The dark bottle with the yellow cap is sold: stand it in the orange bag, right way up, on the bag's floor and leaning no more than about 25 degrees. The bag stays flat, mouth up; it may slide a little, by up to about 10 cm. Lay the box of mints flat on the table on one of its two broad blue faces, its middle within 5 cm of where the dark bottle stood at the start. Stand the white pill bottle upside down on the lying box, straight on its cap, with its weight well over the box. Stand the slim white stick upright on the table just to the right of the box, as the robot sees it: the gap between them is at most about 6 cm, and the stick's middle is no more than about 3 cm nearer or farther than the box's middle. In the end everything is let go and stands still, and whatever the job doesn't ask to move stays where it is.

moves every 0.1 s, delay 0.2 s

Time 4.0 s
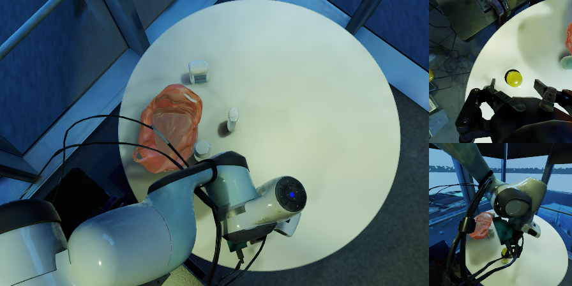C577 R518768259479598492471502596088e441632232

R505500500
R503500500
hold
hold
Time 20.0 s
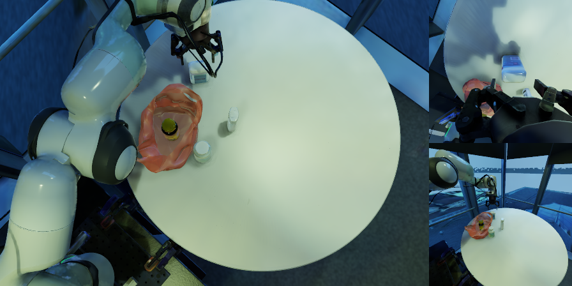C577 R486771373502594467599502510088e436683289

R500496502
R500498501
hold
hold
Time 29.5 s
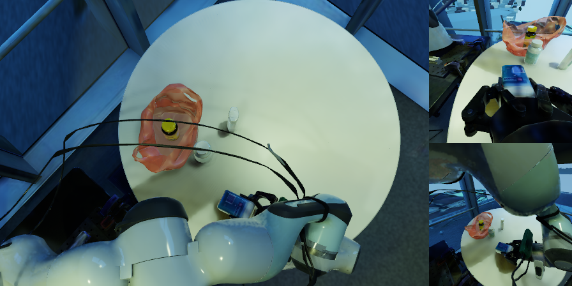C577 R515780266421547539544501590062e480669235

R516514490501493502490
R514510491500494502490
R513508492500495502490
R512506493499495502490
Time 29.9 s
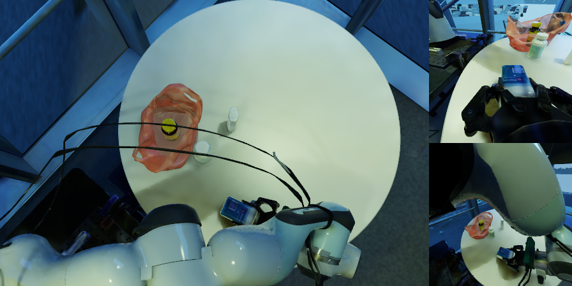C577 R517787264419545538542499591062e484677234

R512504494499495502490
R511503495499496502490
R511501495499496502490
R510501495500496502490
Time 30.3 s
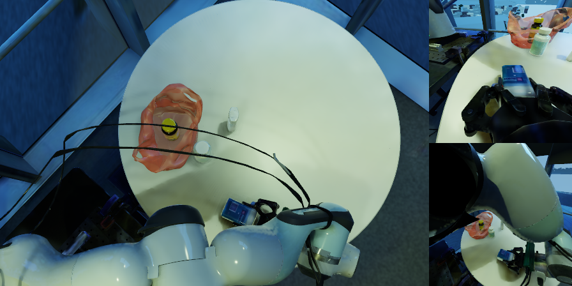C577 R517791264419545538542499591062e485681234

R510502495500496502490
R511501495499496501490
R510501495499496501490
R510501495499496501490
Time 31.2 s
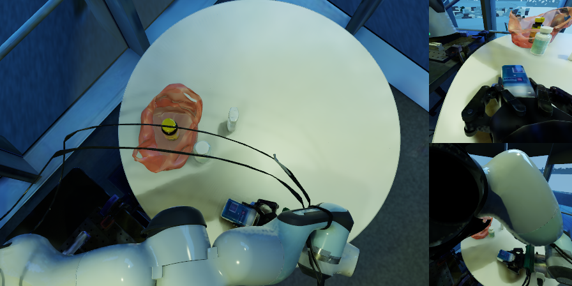C577 R517792263418543537540499591062e486684233

R513499499
R513499501498500498490
R511498502
R508498503
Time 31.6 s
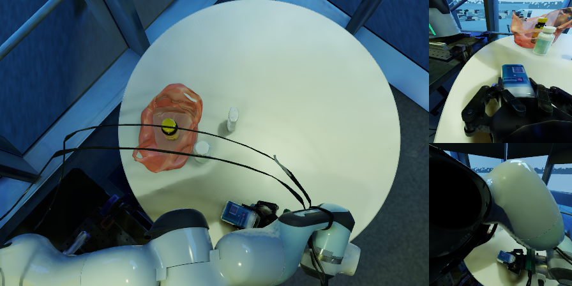C577 R518793262416542534538500593062e487687232

R504497503
R500497502
R499497502
R498497502
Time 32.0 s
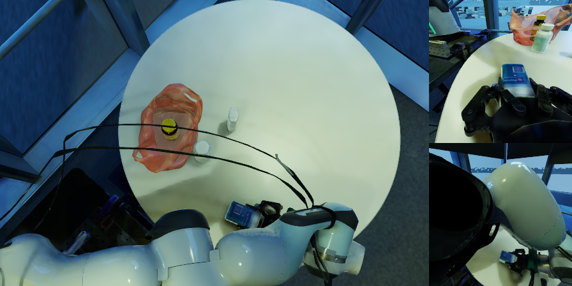C577 R520793262417544534538501592062e487688232

R498497502
R498497502
R498497502
R498498502
R498498502
R498498502
R498498502
R498498501
R498498500
R499498500
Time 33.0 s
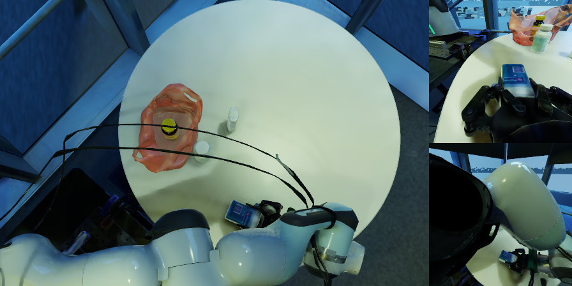C577 R520793262417543535539500592062e487688232

R500498500
hold
hold
hold
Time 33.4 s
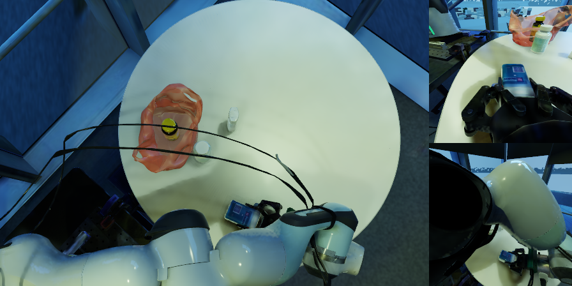C577 R520792262417543535539500592062e487687232

hold
hold
hold
R500500500500499500515
R500500500500499500515
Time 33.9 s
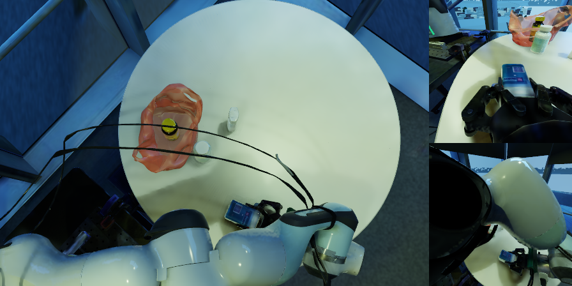C577 R520792263417543535539500592062e487687232

R500500500500499500526
R500500499500499500520
R504496497500499500511
R507493496
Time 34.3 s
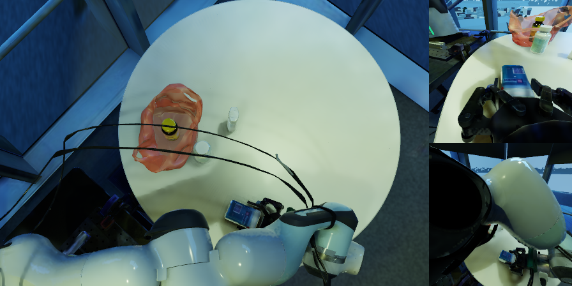C577 R520792263417543535539500592081e487687232

R515483492
R523474489
R520466496499499500500
R515462505
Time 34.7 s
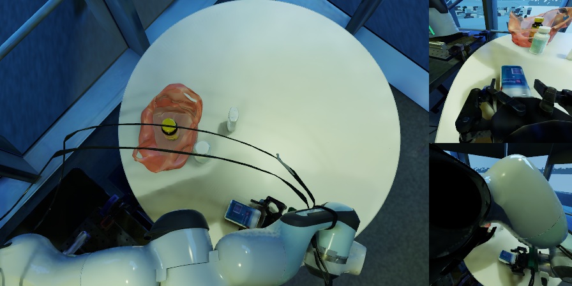C577 R522789263417544535539499592088e487686232

R503464519498499498500
R493468530497499498500
R484473537497499497500
R477477541496499497500
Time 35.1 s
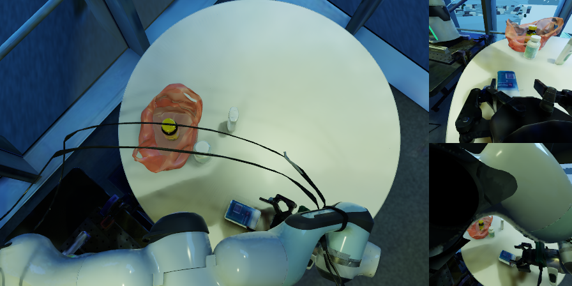C577 R526780265418545536539498592088e486683232

R474481541496500496500
R473483540496501495500
R473483539497502495500
R473483538497502495500
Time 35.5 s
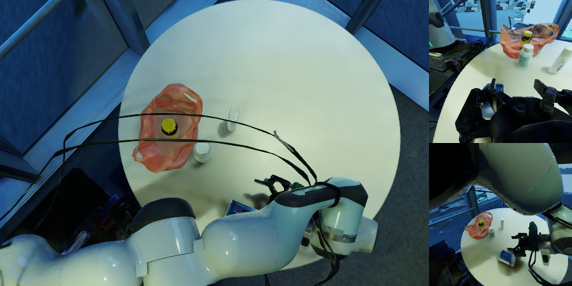C577 R521772279419550532537500593088e480672238

R473484537497502495500
R473486537497502495500
R480491526498502496500
R481494523498502497500
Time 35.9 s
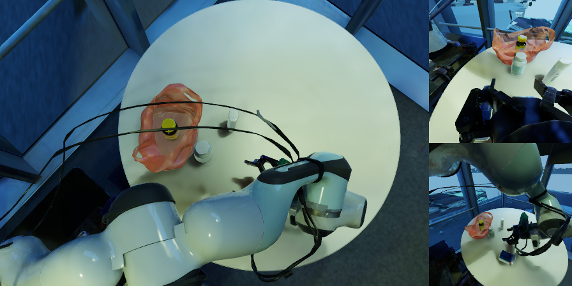C577 R514768289422554531537500593088e474664242

R484497520498502497500
R485498519498503497500
R488499516498502498500
R489501514499502498500
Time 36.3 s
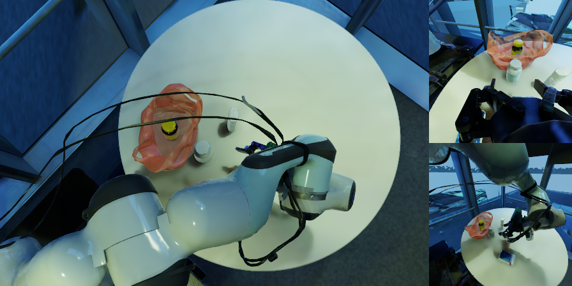C577 R508766298424557530537500593088e469658245

R491502511499502498500
R493504510499502498500
R494504508
R494504508
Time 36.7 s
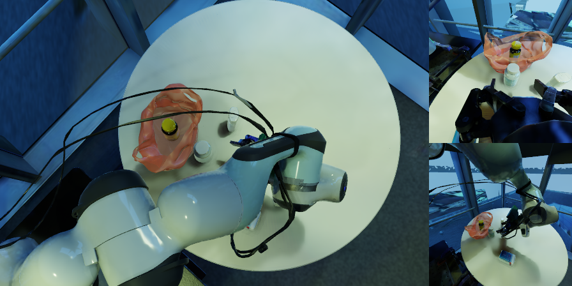C577 R505766301424558530537500593088e466656246

R495503508499501498500
R496504507
R496504506
R498503505
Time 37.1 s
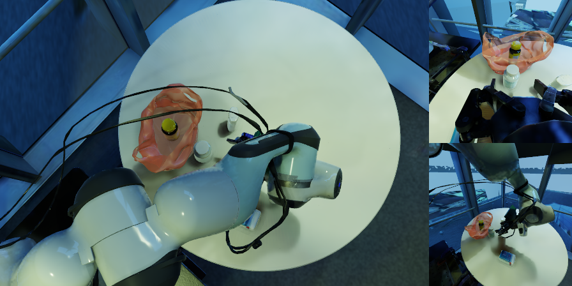C577 R503767303425559530537500593088e465655247

R500502503
R501501502
R502501502
R502500502
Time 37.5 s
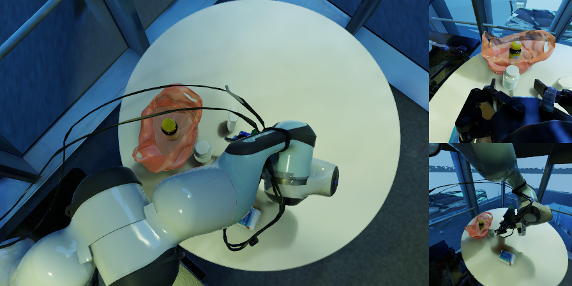C577 R501768304425559530537500593088e465655247

R502500502
hold
hold
hold
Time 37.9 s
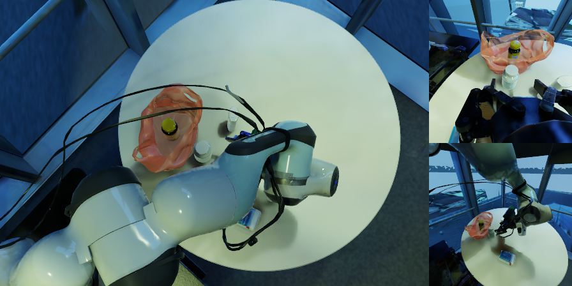C577 R502768304426560530538500593088e465655247

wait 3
R497505500
R494509502
R487520505
R481528508
R478535510
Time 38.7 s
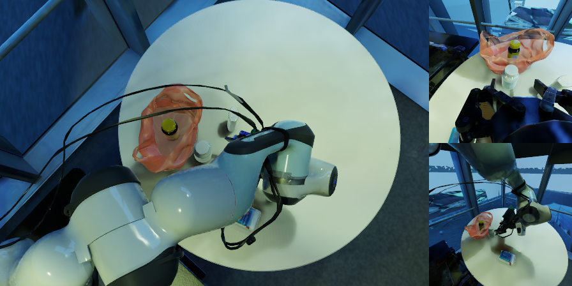C577 R501769305426560531539501592088e464655248

R478536510
R481533509
R485529508503498500500
R489524506503498500500
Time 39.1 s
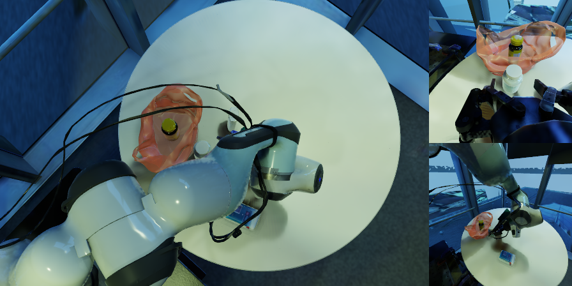C577 R495777307426561530540503592088e463655250

R492520506503498500500
R494517505503498499500
R496514505503498499500
R496512505503498500500
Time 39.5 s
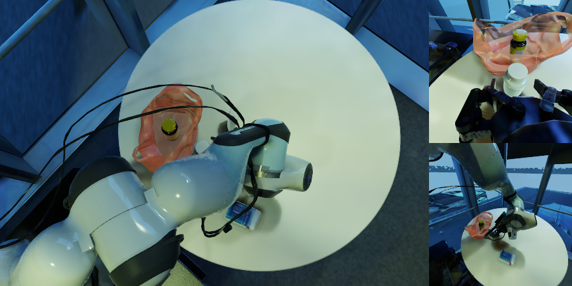C577 R491783308427561530540503592088e464657252

R495512505504498500500
R495513505504498500500
R496512505504498500500
R497511504503498500500
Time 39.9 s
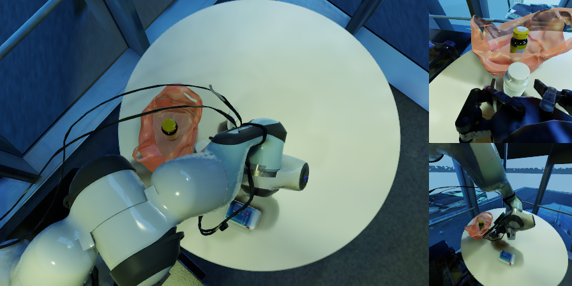C577 R489785309427561530540503591088e464658253

R498510504503498500500
R499509504503497500500
R499508504503497500500
R499507504504497500500
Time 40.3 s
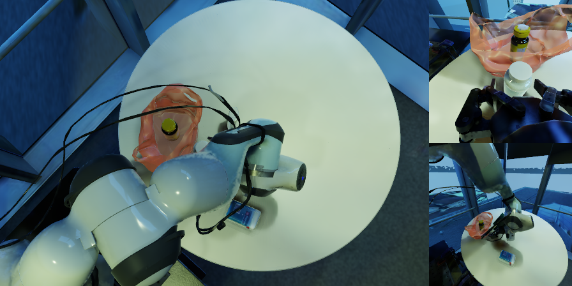C577 R489787309427561530541503591088e464658253

R500506504504498500500
R501506503504498500460
R501506503503498500460
R501506503503498500460
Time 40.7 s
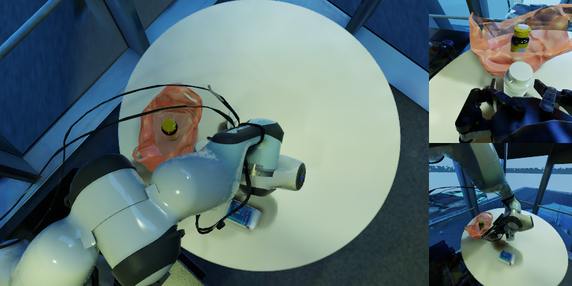C577 R488787309427561530540503591087e464658254

R501504503502499500460
R503502503501499500460
R504500502501500500460
R504500501501500500460
